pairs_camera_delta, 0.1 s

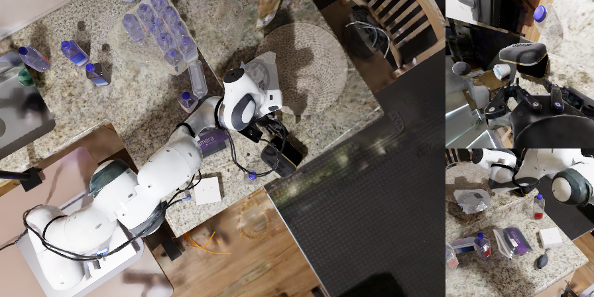R 200 -47 1354, 50 49 71, -59 -41 70, 66. Camera 1570, 0 -11 -99

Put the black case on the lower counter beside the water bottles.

position x=-3 y=-12 z=+27 rotation rx=+9.9 ry=-10.2 rz=+3.1 grip=-33
